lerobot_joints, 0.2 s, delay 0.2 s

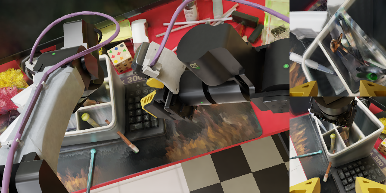R joints 63 70 56 -13 3 0, 191 96 259, 46 77 -45, 86 -51 2, 29. L joints -11 81 62 -54 -43 -46, 302 306 169, 33 63 -70, 72 -65 -25, 35. Camera -110 45 735, 53 11 -84, -21 -94 -26
{"right_j1.pos": 62.9, "right_j2.pos": 69.9, "right_j3.pos": 56.0, "right_j4.pos": -12.7, "right_j5.pos": 3.4, "right_j6.pos": 0.1, "right_grip.pos": 31, "left_j1.pos": -10.7, "left_j2.pos": 81.3, "left_j3.pos": 61.7, "left_j4.pos": -54.1, "left_j5.pos": -42.8, "left_j6.pos": -46.4, "left_grip.pos": 38}

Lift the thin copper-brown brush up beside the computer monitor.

{"right_j1.pos": 62.9, "right_j2.pos": 69.9, "right_j3.pos": 56.0, "right_j4.pos": -12.7, "right_j5.pos": 3.4, "right_j6.pos": 0.1, "right_grip.pos": 30, "left_j1.pos": -15.0, "left_j2.pos": 82.0, "left_j3.pos": 75.4, "left_j4.pos": -71.3, "left_j5.pos": -44.6, "left_j6.pos": -52.0, "left_grip.pos": 39}
